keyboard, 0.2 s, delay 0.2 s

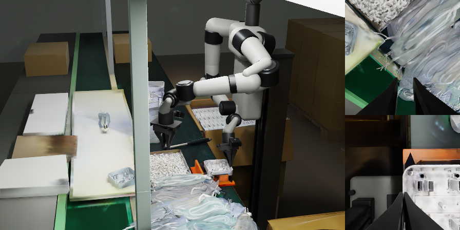R 248 886 1615, 7 88 -47, -99 -2 -17, 2. L -23 702 1433, 0 100 0, 88 0 -48, 19. Camera 944, 0 38 93, 100 0 0

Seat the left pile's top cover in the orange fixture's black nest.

R> a4 f4 x2
